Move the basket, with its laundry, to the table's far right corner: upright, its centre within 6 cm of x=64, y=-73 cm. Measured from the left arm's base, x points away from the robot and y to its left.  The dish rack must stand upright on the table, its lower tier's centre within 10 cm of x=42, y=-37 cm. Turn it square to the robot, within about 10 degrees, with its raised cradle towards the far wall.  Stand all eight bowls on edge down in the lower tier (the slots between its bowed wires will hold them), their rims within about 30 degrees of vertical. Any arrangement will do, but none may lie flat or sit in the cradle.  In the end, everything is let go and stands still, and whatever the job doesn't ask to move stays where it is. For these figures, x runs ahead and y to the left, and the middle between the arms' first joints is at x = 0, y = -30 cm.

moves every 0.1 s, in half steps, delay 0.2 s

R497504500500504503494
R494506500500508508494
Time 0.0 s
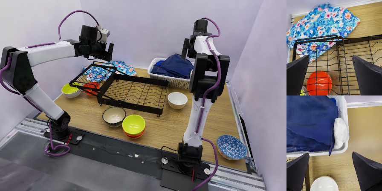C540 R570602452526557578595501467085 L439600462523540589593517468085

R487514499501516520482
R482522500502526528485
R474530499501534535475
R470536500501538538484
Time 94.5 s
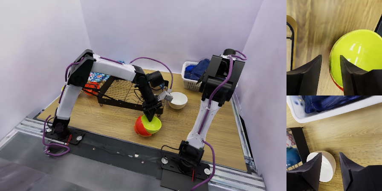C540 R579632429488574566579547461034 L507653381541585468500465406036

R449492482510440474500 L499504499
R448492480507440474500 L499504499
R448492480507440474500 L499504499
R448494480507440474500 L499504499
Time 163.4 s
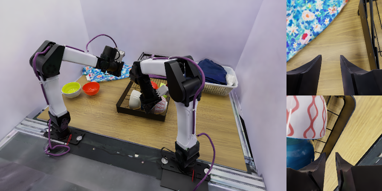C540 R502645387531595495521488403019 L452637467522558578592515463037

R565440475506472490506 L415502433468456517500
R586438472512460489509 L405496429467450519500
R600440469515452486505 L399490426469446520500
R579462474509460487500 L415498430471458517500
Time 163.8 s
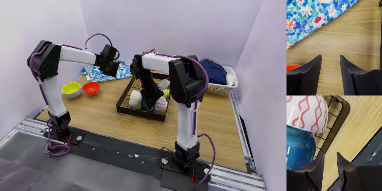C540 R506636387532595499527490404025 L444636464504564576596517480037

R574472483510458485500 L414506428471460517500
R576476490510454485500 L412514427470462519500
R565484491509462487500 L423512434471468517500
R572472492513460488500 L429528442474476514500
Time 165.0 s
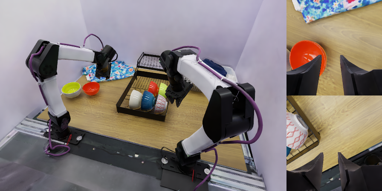C540 R536621378534589531570499429029 L430638458478570568597523508037

R520496507507480495500 L465522455481494510500
R516496506508482497500 L465524455481494510500
R513496506508482500500 L465524455478494510500
R506498508507486501500 L466522457481496510500
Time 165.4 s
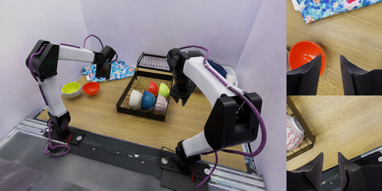C540 R540619377534587536576497435029 L430639458478569569597522508037

R506498511507486501500 L471516461481496510500
R506498511507486501500 L477514463484498509500
R505498510509490502500 L483510468485500508500
R501498511509492502500 L487508478489500506500
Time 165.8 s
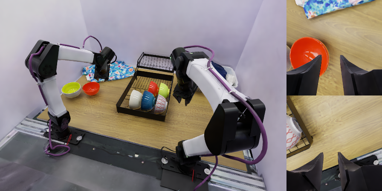C540 R543619376533586539579497439029 L427640456476571566597524510037

R495500512509494502500 L491506484490502505500
R494504513506496503500 L495504490495502503500
R494504513506496503500 L498502496
R494504513506496503500
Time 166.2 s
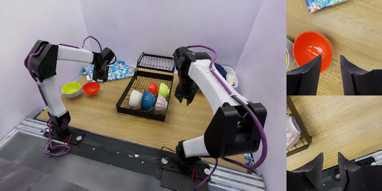C540 R544618376532586540581497441029 L425641453473574562596527509037

R495504512506498503500
R495500509506498503500
R497498506
hold
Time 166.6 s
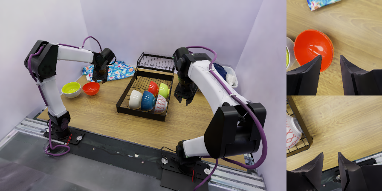C540 R543619377531585542582499442029 L425641452473574561596528509037

hold
hold
hold
hold
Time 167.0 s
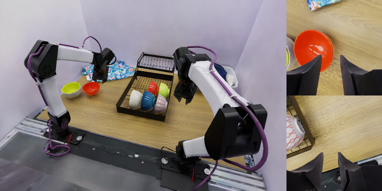C540 R543618378530585544582501443029 L425641452473574561596528509037

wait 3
L500508503
L499518504
L496534504
L493544507501500499500
L493550507
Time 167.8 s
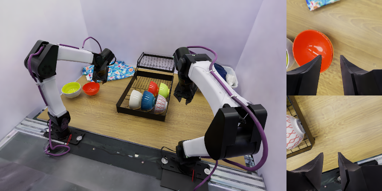C540 R543618378530585544582501443029 L424643452474574562596527508037

L493548507
L498538509
L500536508
L500534508
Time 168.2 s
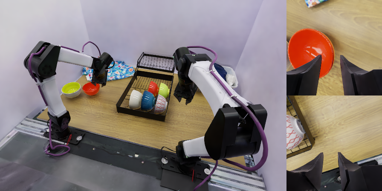C540 R543618378530585544582501443029 L422648452474574562596527509037

L499538504
L497540503
L497536503
L499534504
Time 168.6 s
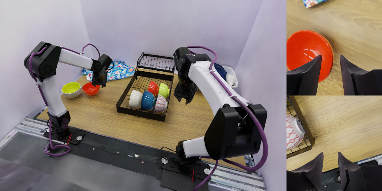C540 R543618378530585544582500443029 L422651453475573563596526509037

L497534503
L499532501
L500530500
L500524500
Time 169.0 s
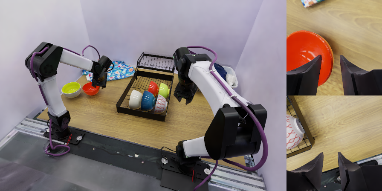C540 R543618378530585544582500443029 L421653453475573564596525509037

L501520501
L500520500
L501520499
L500518497
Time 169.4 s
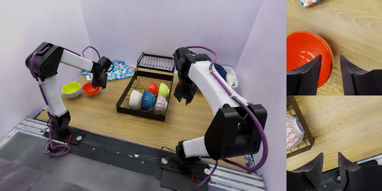C540 R543618378530585544582500443029 L421654453475573564596525509037

L501512499
L501502501
hold
hold
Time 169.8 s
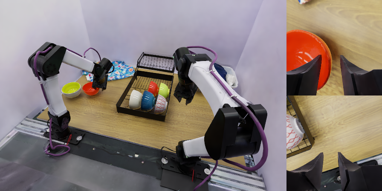C540 R543618378530585544582500443029 L421657453474574562596527508037

hold
L501498501501500499464
L501498501501500499464
L501498501501500499477
L500498500501500499492
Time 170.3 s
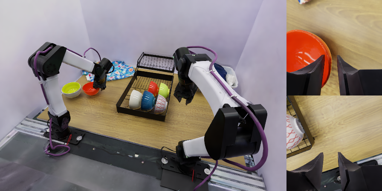C540 R543618378530585544582500443029 L421657453474574562596527508017

L500498500501500499492
L500498500501500499492
L500486500
L500472500
L500440500
L500408500
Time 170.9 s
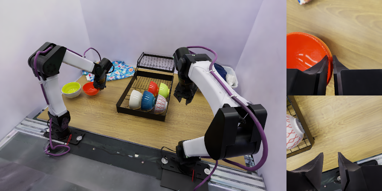C540 R543618378530585544582500443029 L421657453474574562596527508009

L506390500500500494493
L507388498501498493493
L522402490495498482493
L536418484487498472493
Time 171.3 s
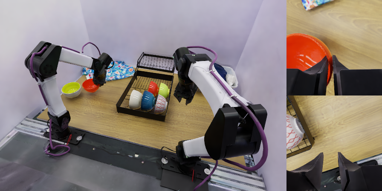C540 R543618378530585544582500443029 L423647454476574563597525507009

L554428481482500460493
L565432481482500451493
L570440479480500447493
L574444477478498446493
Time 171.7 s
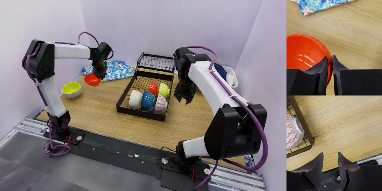C540 R543618378530585544582500443029 L429635455487578561599512506009

L575448479478500443493
L580452480478500443493
L581462481477500445493
L584464484477500445493
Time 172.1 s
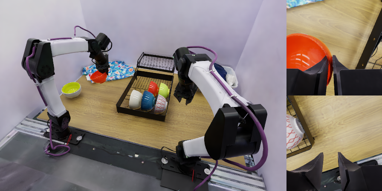C540 R543618378530585544582500443029 L440627454508583556599486505009

L587464487478500443493
L587462489480500442493
L589458493481500440493
L594452500484500437493
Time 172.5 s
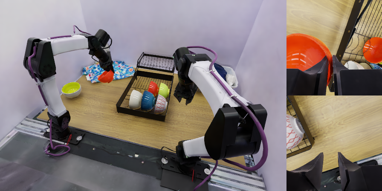C540 R543618378530585544582500443029 L450623452529583548593464508009

L595450504486500434493
L597448506488500436493
L598452504488502436493
L595464502485502436493
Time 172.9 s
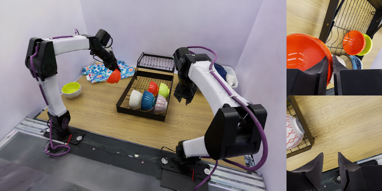C540 R543618378530585544582500443029 L461620451549577541581442513009

L598476496482504436493
L598476496483504434493
L600472496486504434493
L604468494488506433493
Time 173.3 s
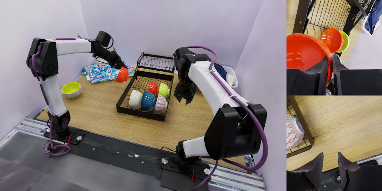C540 R543618378530585544582500443029 L472618452567564538562424519009

L602474494491506435493
L592482496492506442493
L572482497496506453493
L555484495501506466493
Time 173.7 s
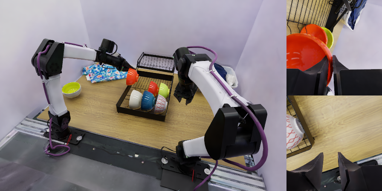C540 R543618378530585544582500443029 L484620452581548534541413526009

L539482495504504474493
L531488493506504481493
L526496491505504486493
L524504492502506489493
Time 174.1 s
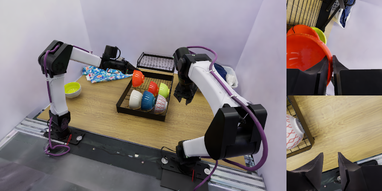C540 R543618378530585544582500443029 L491622452586538533529409528008

L521502492502504491493
L519502493501504493493
L519502490503504494493
L519506490503504494493
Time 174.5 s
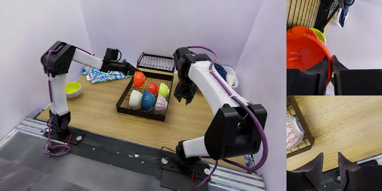C540 R543618378530585544582500443029 L493624452587536533527408528008

L515504492503504494493
L512502492
L511496494
L511490494
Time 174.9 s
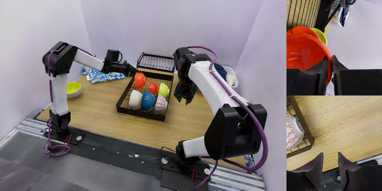C540 R543618378530585544582500443029 L494626451588535532527408528008

L510490495
L510492495
L510494495
L507496495
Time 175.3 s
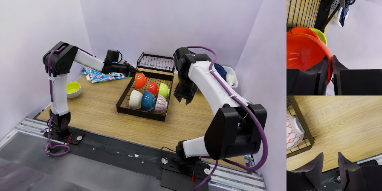C540 R543618378530585544582500443029 L494625451588534533526407527008

L504498496
hold
hold
hold
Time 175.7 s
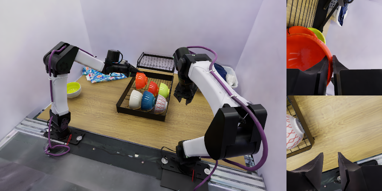C540 R543618378530585544582500443029 L495625451589533532525407526008

hold
hold
hold
L503492500508502494493
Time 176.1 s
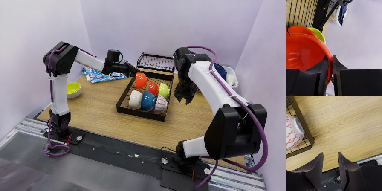C540 R543618378530585544582500443029 L495625451589532532524407526008

L506484500518504489493
L510488495526506483493
L511492491530508481493
L511498488533508478493
L512498487536510478493
